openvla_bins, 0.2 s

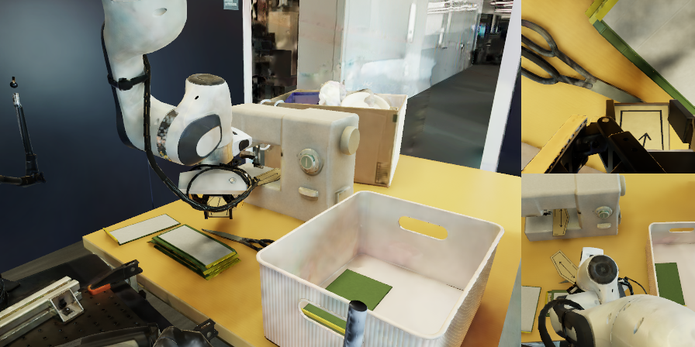R -100 96 930, 0 78 62, -100 0 0, 54. Camera 493, 0 -94 -33

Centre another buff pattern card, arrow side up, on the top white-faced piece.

129 134 116 127 101 119 40
